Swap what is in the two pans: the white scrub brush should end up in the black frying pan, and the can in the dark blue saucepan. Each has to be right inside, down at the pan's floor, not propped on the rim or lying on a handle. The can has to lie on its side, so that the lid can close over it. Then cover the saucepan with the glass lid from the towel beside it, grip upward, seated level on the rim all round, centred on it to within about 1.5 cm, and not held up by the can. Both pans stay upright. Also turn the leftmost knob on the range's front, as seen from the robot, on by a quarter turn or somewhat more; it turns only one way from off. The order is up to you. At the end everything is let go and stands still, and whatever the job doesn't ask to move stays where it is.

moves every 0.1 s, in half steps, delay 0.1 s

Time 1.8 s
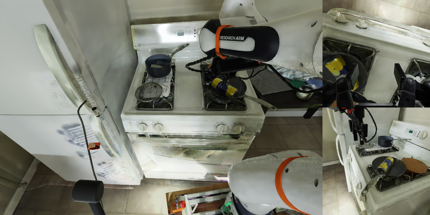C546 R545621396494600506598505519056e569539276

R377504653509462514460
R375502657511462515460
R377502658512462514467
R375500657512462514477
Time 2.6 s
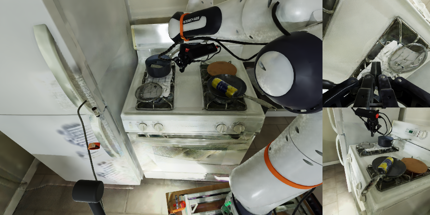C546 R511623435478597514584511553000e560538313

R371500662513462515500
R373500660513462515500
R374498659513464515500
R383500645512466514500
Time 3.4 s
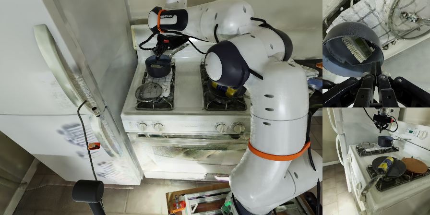C546 R480625472463591517563511577000e548558349

R452490562505484507500
R468490541503488506500
R479490526502490504500
R487490515500492503500
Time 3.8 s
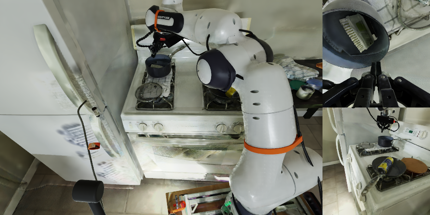C546 R474625480460590516558511581000e545567357

R490490508499494501500
R492490503499494501500
R493492502
R493494502
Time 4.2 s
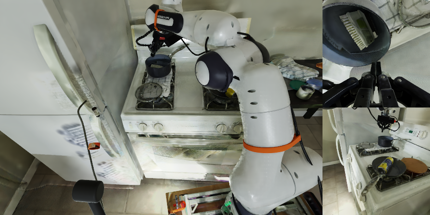C546 R474625481459590516557511582000e544570358

R496498502
hold
hold
hold
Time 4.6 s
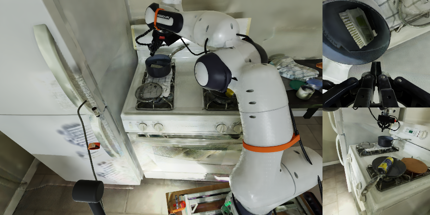C546 R473624481458590515555512583000e544571359

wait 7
R500528503
R497558506
R497558506
R496576513
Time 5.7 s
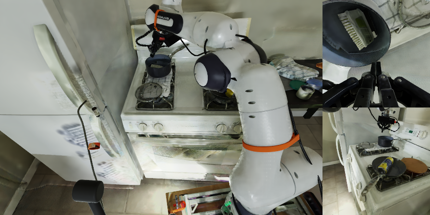C546 R473627481459590514555513583000e544572360

R494586516
R495568514
R495570512
R495566509
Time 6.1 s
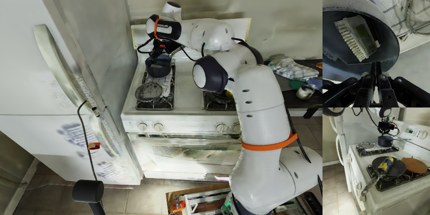C546 R472638482459590513555513583000e543575362

R495562506
R496556504
R496550504
R499534513
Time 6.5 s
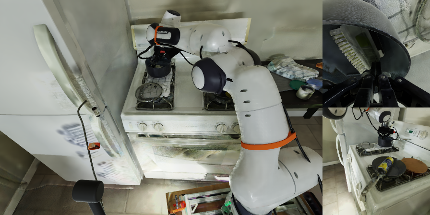C546 R472647483459590513555513583000e542577363

R501520520
R503510524
R501502525
R503500530
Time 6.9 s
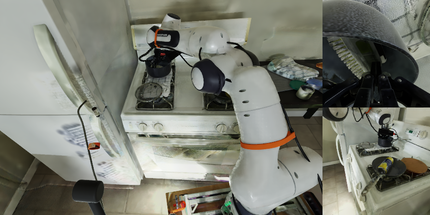C546 R472650484459590513555513583000e542579364

R504502531
R507504531
R508506529
R508506524
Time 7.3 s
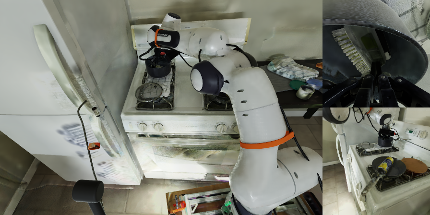C546 R472649487458590514555512582000e542581365

R507506520
R506506514
R506506511
R506506511
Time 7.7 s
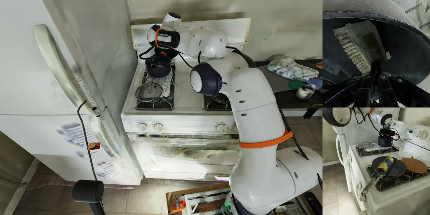C546 R472649488458590514555513582000e542583366

R508506510
R506506508
R506506505
R506506503
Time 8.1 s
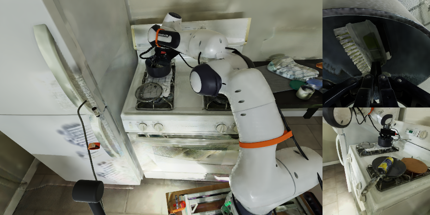C546 R472649489458589515555513582000e542584367

R504506501
R503506500
R503504500
R501504499
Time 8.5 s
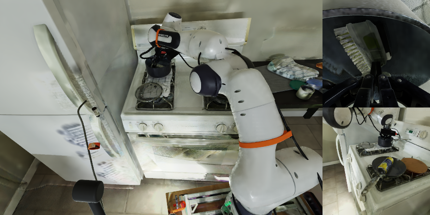C546 R473649489458590515555512583000e542585367

R501504499
R500504497
R500504497
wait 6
R501462496503496500540
R503420494507490498540
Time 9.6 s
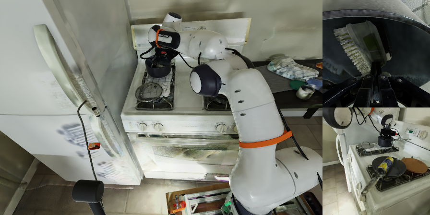C546 R473650489458590515555512583001e542585367

R508386500515478498540
R513356504524468497540
R509378502520474499540
R507414498513484501540
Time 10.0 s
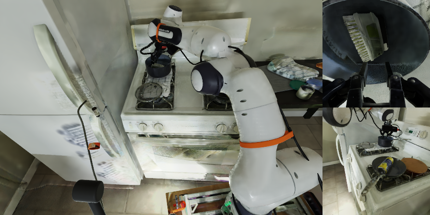C546 R474639490458589517547505588035e543583366

R498452496507490501536
R496474496504494501527
R493478496504496501517
R494478497504496501508
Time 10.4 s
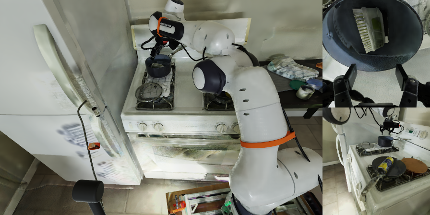C546 R475633490458589518543502590070e544581365

R494478497
R497480497
R499484499
R500490497
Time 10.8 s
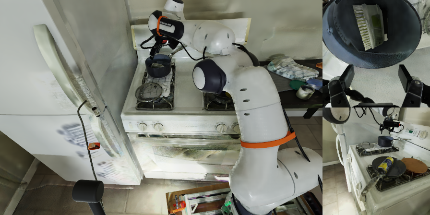C546 R475631490457589519542501591074e544580365

R500498497
R500504497
R500506497
R500504500
